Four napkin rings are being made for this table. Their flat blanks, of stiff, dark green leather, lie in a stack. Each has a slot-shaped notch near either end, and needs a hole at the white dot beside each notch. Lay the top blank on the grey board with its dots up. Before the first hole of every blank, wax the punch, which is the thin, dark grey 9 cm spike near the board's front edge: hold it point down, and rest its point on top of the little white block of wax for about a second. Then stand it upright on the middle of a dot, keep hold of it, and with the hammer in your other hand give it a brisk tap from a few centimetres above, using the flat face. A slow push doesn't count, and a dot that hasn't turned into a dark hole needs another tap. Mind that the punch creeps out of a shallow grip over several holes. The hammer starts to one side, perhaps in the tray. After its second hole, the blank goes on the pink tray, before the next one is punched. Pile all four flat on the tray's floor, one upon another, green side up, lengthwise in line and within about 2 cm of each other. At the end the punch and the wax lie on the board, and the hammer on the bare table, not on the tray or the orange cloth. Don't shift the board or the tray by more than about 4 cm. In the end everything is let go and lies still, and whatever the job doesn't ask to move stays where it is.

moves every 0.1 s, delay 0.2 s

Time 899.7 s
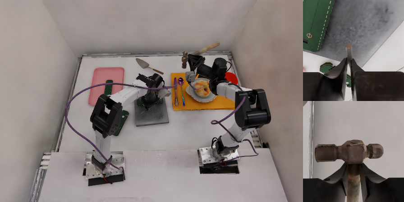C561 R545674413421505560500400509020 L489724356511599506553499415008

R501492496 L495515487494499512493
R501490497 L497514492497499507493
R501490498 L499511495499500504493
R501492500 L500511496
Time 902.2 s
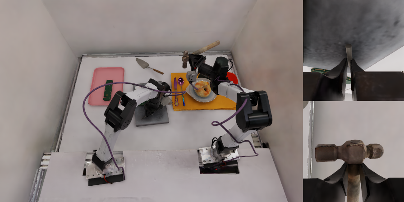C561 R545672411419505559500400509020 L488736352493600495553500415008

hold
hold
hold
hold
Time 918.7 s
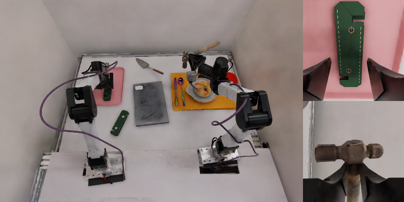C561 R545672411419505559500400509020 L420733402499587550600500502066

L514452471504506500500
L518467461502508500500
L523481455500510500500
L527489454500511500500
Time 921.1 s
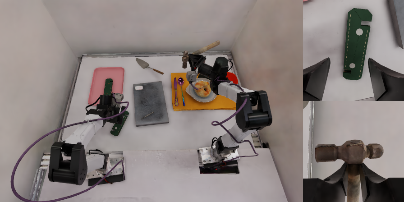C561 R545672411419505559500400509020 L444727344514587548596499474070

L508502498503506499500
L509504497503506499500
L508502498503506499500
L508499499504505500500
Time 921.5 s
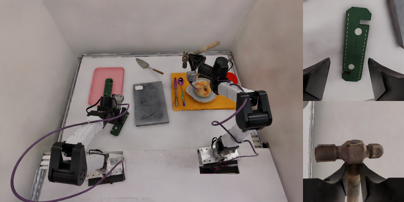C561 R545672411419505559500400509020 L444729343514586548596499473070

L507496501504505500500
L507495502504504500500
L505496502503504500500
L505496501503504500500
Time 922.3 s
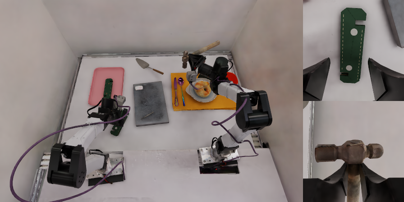C561 R545672411419505559500400509020 L446729343516585550595500469070

hold
L501507499499503499500
L501513499499505499500
L501513499499504500500
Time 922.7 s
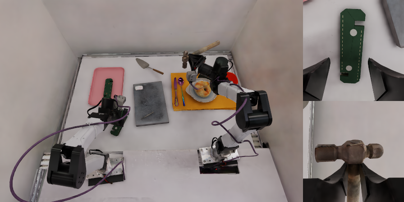C561 R545672411419505559500400509020 L446729343517585551595500468070

L499514500
L498511502
L499511502
L499512502
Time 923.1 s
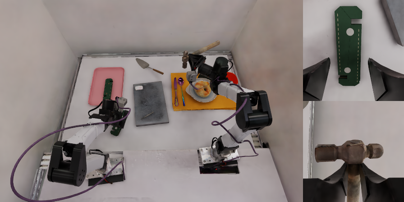C561 R545672411419505559500400509020 L447732342519585549593500464070

L498511502
L499510502
L498510502
L498509502
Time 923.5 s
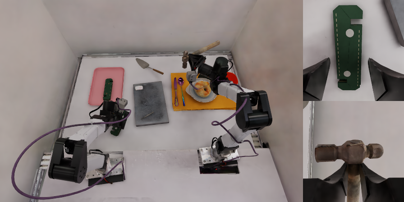C561 R545672411419505559500400509020 L447735342519585549593500464070

L498506502
L498504501
L498502501
L498503500
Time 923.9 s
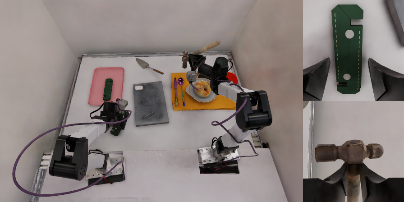C561 R545672411419505559500400509020 L447737342519585550593500464070

L498503500
L498503499
L498502499
hold
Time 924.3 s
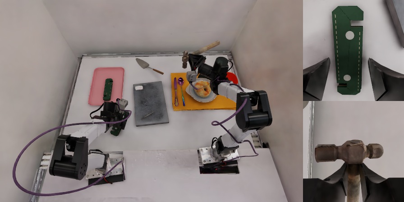C561 R545672411419505559500400509020 L447737343519585550593500463070

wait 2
L500500500500500500493
L500501500500500500493
L500501500500500500462
L500500500500500500467
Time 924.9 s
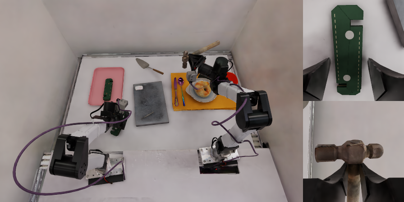C561 R545672411419505559500400509020 L447738342519585549593500463066

L499500500500500500477
L500500500500500500484
L500500500500500500484
L500500500500500500484
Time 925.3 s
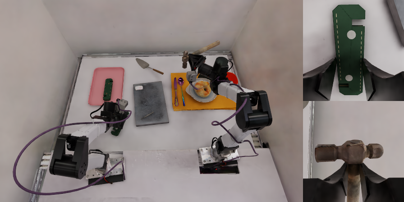C561 R545672411419505559500400509020 L447738342519585549593500463047

L500482500
L500465500
L500460500
L500459504
L503464502500502500490
L504467500498503500490
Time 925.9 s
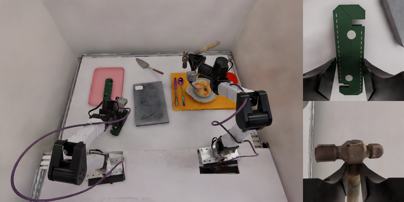C561 R545672411419505559500400509020 L447731343519584550593500464048

L515470509500510500490
L523474517502515500490
L533483522502521500490
L540491524501525500490
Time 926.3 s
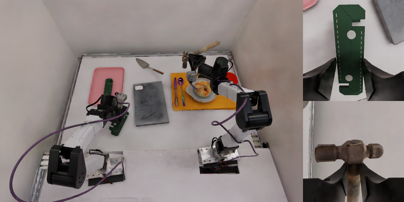C561 R545672411419505559500400509020 L448723345521585549592500461048

L542492526502527500490
L543489529504528499490
L544486532506528499490
L545486533506528499490
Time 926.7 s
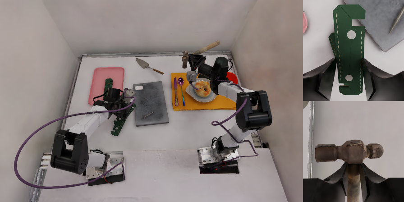C561 R545672411419505559500400509020 L458723351530586542582499442048

L545487531506529499490
L545488530505529498490
L545489527504529498490
L545489525504529499490
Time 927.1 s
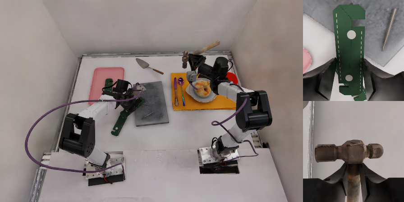C561 R545672411419505559500400509020 L469722362540584536565502424048

L545492522503529499490
L541494517502528499490
L532495510501522499490
L526499506501519499490
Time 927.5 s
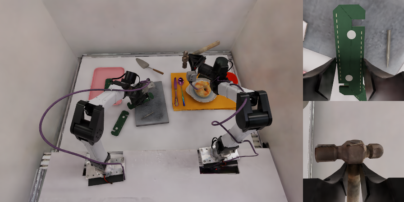C561 R545672411419505559500400509020 L480721372548583528544504410048

L523500503501517499490
L523501503501516499490
L522500503501514498490
L520498501500513498490
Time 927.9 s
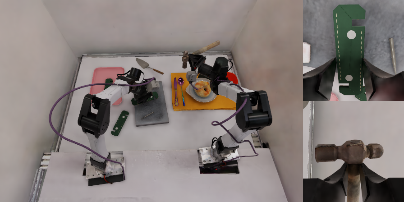C561 R545672411419505559500400509020 L486724376551583521530505405048

L517495500500510498490
L517494500500509498490
L517496499500509498490
L518497499500509498490
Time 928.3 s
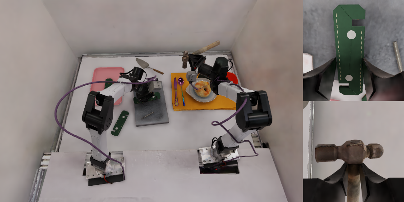C561 R545672411419505559500400509020 L488726378553583517522506403048

L517498499500509498490
L515496498500508498490
L513493497500506498490
L512491496500505498490
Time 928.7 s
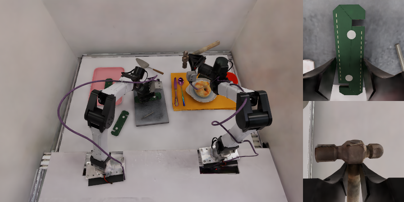C561 R545672411419505559500400509020 L490727379554583514517506402048

L512491496499504498490
L512491496499504498490
L512491496499504498490
L511493496499503498490
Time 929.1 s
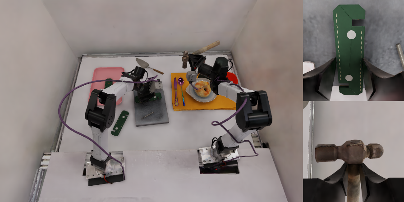C561 R545672411419505559500400509020 L491727379554583514515506401048

L506497495
L502499497
hold
hold
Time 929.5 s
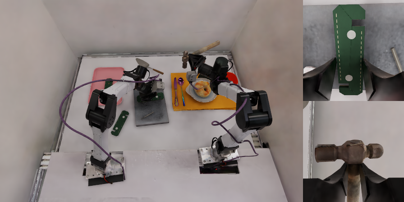C561 R545672411419505559500400509020 L494725378556582511512506401048

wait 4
L499509500499500501490
L498518498497500502490
L497524497495500503490
L497526496495500503490
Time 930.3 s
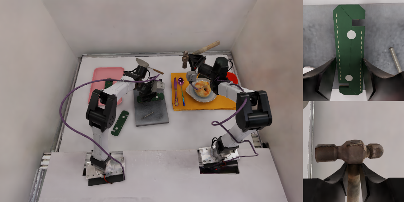C561 R545672411419505559500400509020 L494726378556582510512504401048

L497521497496500503490
L498515498497500502490
L498508499
L498505500
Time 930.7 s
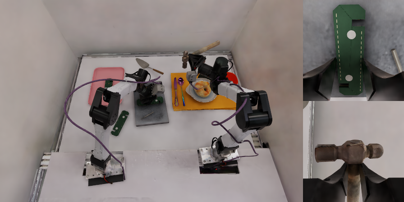C561 R545672411419505559500400509020 L493734376554584505512498401048

L498505500500500501520
L498505500500500501520
L498505500500500501518
L498504500
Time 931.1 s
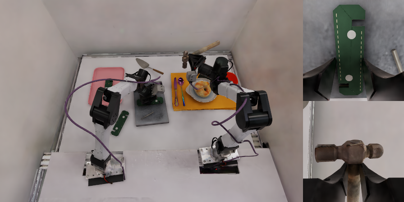C561 R545672411419505559500400509020 L493734376553584504512498401057

L498503500
L498502500
L498502500
L498483499
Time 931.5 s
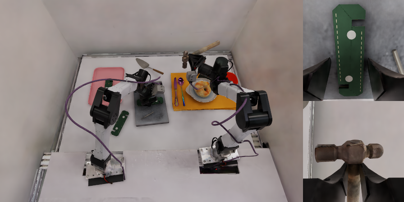C561 R545672411419505559500400509020 L493735376553585504512498401066

L498462499
L498458499
L498457499
L496464490499497505494
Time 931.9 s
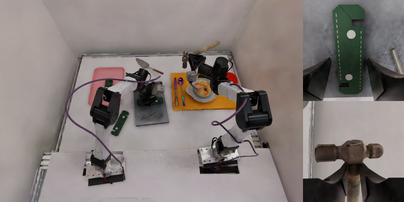C561 R545672411419505559500400509020 L493732377553585504511497401066

L494467483497494509494
L494471477497490514491
L494475472496487518495
L492480468495485522492
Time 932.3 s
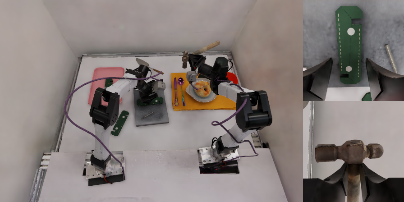C561 R545672411419505559500400509020 L493727375550587503513496401061

L489484468495483524495
L486488470495481525492
L484492471495480525495
L484496473495480525492
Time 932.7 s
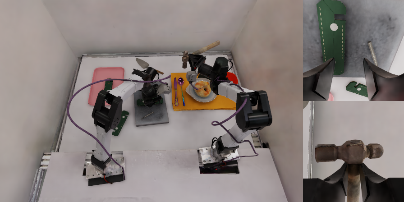C561 R545672411419505559500400509020 L493725367533594501522493403052

L484501475495481524495
L485504479496485520500
L485506480496487519500
L486503483497488517500
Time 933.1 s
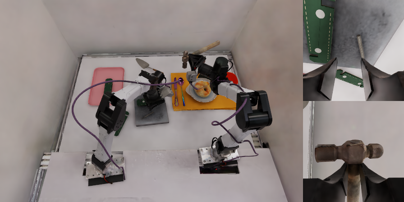C561 R545672411419505559500400509020 L492724360515599500537495407044

L488501485497489515500
L490500487497491514500
L491499488498492512500
L491498488498492512500
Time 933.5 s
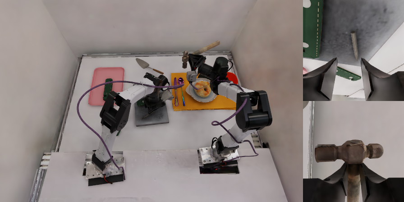C561 R545672411419505559500400509020 L490727355502600497546496411044

L491498487498493512500
L492498488498494511500
L492497491499495509500
L492495493499496508500
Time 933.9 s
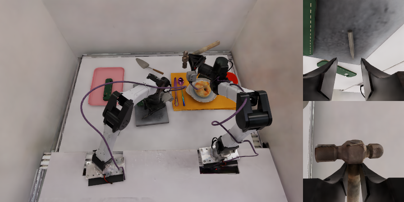C561 R545672411419505559500400509020 L490729353495600494551498414044

L492494495500497506500
L493494496500498506500
L493495496500498505500
L494495496500499505500
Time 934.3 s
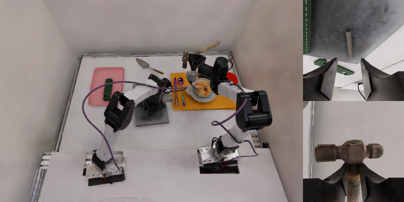C561 R545672411419505559500400509020 L489729352493600494553498415044

L497496498500499503500
L498497499
hold
hold
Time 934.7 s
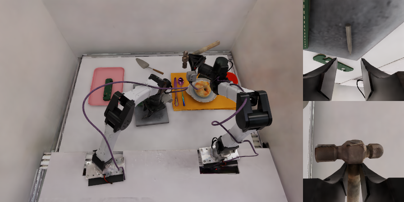C561 R545672411419505559500400509020 L488727351489599493554500416044

hold
hold
L501509501500499500485
L502515502500498500485
